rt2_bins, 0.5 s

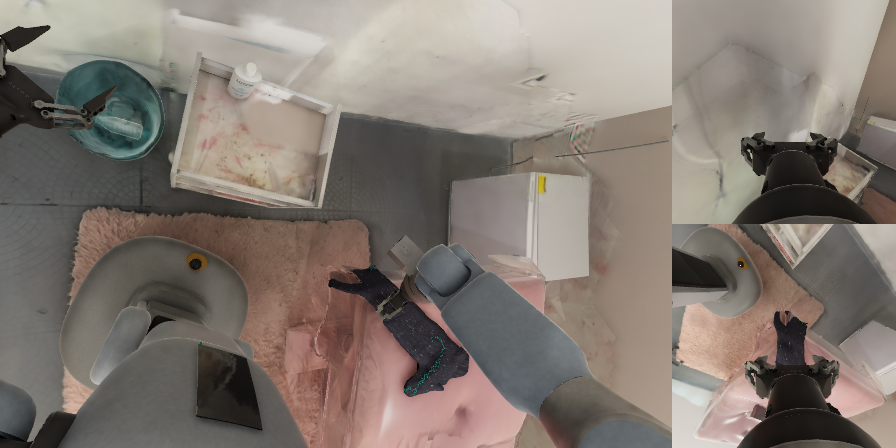R 282 -384 307, -21 -37 -90, 87 -48 -1, 102. L 418 323 403, 91 -29 -30, -30 -96 2, 103. Camera 268 131 1025, 14 -39 -91, 39 -83 41

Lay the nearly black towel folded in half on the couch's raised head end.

0 129 129 91 95 144 118 1 128 128 128 128 128 128 0
